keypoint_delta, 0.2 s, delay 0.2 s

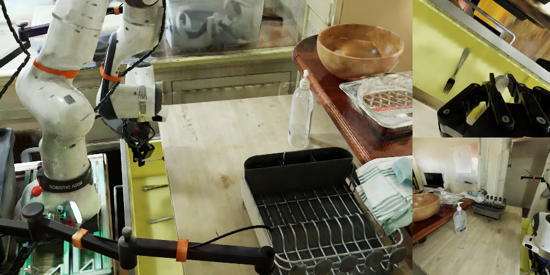R -221 1031 1325, -9 99 -6, -65 -1 76, 23. Camera 1007, 0 58 82, 100 0 0

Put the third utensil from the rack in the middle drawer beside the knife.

R513568527492500531540501505
